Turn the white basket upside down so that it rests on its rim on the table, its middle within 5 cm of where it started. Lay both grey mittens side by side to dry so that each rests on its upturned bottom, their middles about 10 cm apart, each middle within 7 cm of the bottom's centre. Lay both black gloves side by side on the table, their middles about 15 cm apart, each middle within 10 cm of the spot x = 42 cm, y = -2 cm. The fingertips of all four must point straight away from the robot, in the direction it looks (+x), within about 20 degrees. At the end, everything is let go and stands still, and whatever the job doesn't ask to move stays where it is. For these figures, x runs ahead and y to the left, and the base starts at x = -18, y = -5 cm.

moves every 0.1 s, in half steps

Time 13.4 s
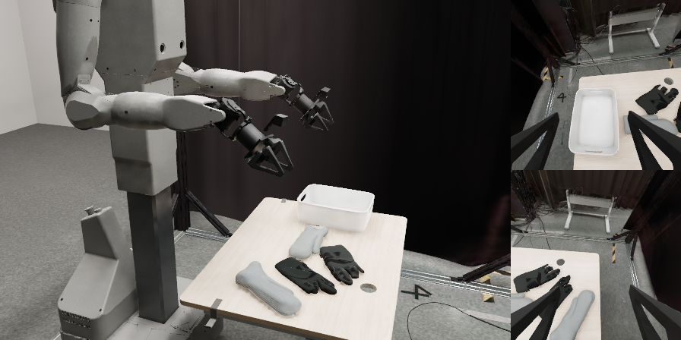C520 R522604523573559465466487407089e382576583 L569610656575562479463513408089e425576702 E500566

R490500495 L492500495 B503503501
R480498488 L481504495 B507507501
R473500485 L476504492 B510510501
R468504483 L471510492 B513513501
R468506483 L472510494 B513513501
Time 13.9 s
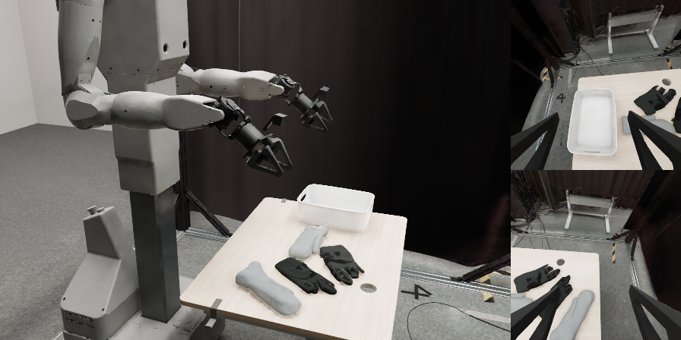C520 R521603523573559465466487407089e382576584 L568609655575562478463512408089e425576703 E500566

R468502484 L474506493 B514514501
R470500484 L474506493 B514514501
R468502484 L472508494 B514514501
R468502484 L472508494 B514514501
R469502486 L472508494 B514514501
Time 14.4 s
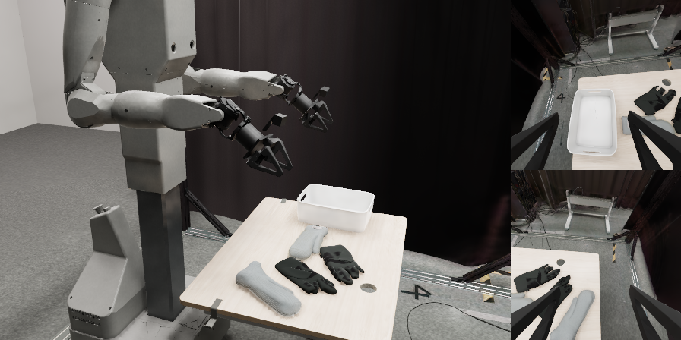C520 R521603523573559466466487407089e382575585 L568609655576562478463512408089e425576704 E500566

R470502484 L472508494 B514513501
R470502484 L472508494 B514513501
R470502484 L474508495 B513513501
R468502484 L474508493 B513514501
R468502484 L474506493 B513514501
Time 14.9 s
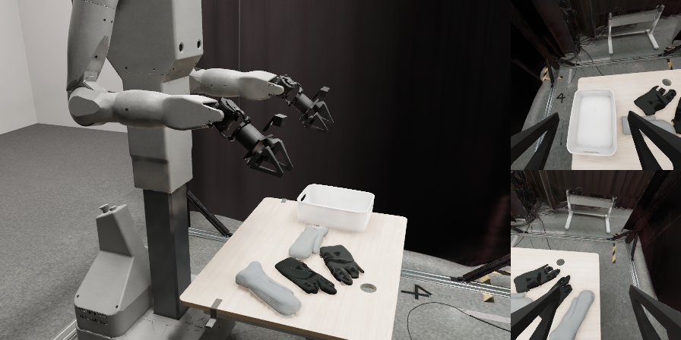C520 R521603522573559466467487407089e383575586 L568609654576562479464512408089e426575706 E500566

R468500484 L472506494 B514514501
R469500486 L473508495 B514514501
R471500485498502501500 L472508494501502502500 B514514501
R471502485 L474506493 B514514501
R471502485 L474506495 B514513501
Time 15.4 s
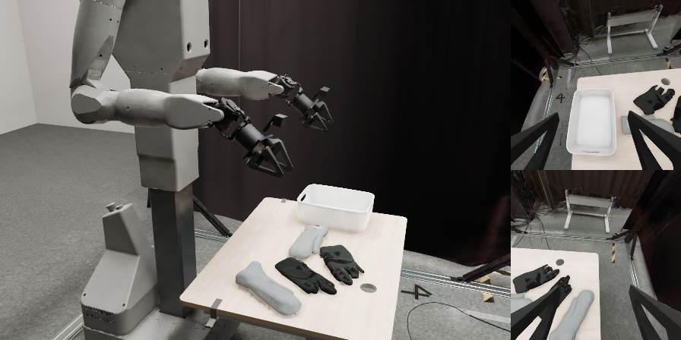C520 R522604522573559465466487407089e384574588 L568609654575562478463512408089e427575708 E500566

R469500486 L474506495 B514513501
R468500484 L474506493 B514513501
R468500484 L474506493 B513514501
R471502485 L474506495 B513514501
R471500485 L473506495 B513514501
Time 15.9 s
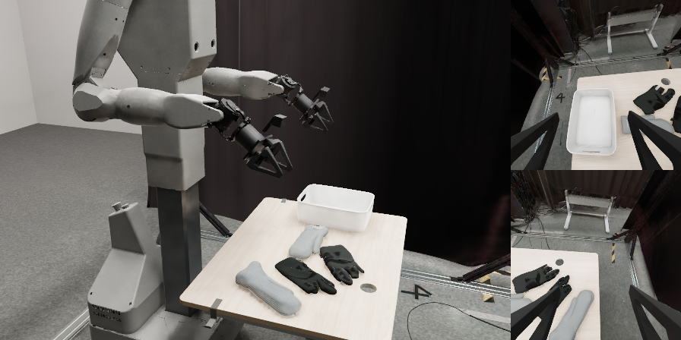C520 R521604522573559465466487407089e385573590 L568609654575562478463512408089e428574709 E500566

R471500485 L472506493 B514514501
R468500484 L474506493 B514514501
R469500486 L476506492 B514513501
R469500486 L476506494 B514513501
R472500487 L474506495 B514513501
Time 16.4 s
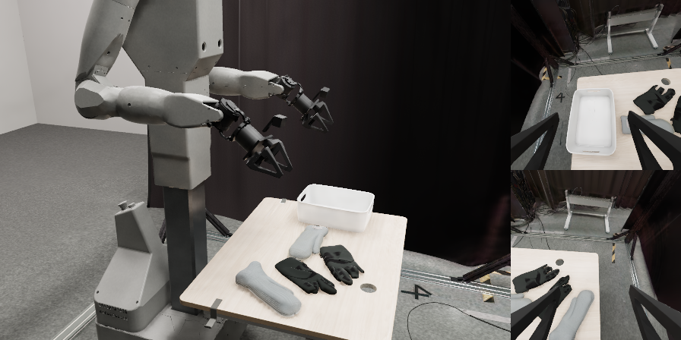C520 R521604522573559465466487407089e386571592 L568609654575563478463512408089e429573711 E500566

R471500485 L473506495 B514514501
R469500486 L474506493 B514514501
R469500486 L474504493 B514514501
R471500485 L474504493 B514514501
R472500487 L475504495 B514514501
